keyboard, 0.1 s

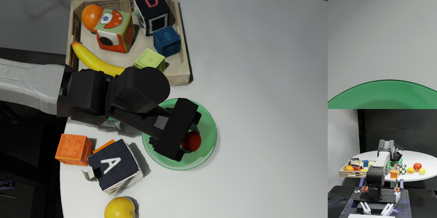R 54 506 166, 81 53 -24, -43 28 -86, 41. Camera 543, -1 90 43, 100 1 0

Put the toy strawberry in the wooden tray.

> x5
